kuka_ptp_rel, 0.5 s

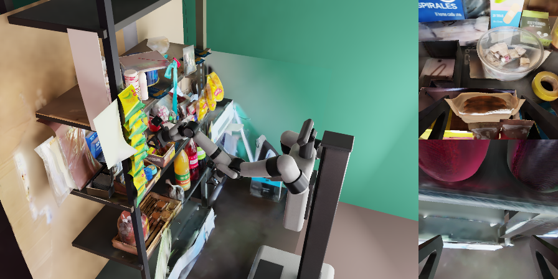R joints 5 14 -1 -98 1 40 0, 597 -264 -387, 75 -10 -65, 3 -98 19, 89. L joints -51 -23 15 -79 -14 68 -2, 764 100 82, 88 -2 -47, -2 -100 0, 71. Torso joints 483. Base. Camera -103 1504 1197, 31 -77 -56, -93 -37 0

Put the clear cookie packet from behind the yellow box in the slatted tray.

R: GRIP(89.8)
L: GRIP(60.3)
